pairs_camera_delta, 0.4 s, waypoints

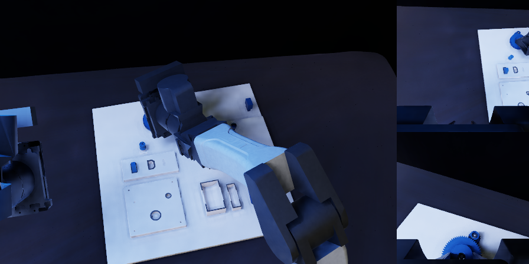R -90 -30 976, -46 -33 82, 85 -43 31, 30. L -258 106 698, -11 -6 99, 99 -13 10, 23. Camera 823, 0 -58 -82

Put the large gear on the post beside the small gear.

R: position x=+2 y=+1 z=+5 rotation rx=+0.0 ry=-0.6 rz=-1.0 grip=-30 | L: position x=+0 y=+0 z=+0 rotation rx=+0.0 ry=-0.1 rz=+0.0 grip=+1
